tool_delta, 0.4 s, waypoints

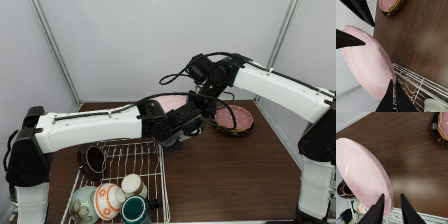R 87 416 491, -28 91 31, 94 32 -10, 30. L 10 448 421, 10 72 68, 24 65 -72, 4. Camera 657, -1 63 77, 100 1 0

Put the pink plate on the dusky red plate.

R500499498501501501501 L500500500500500499496
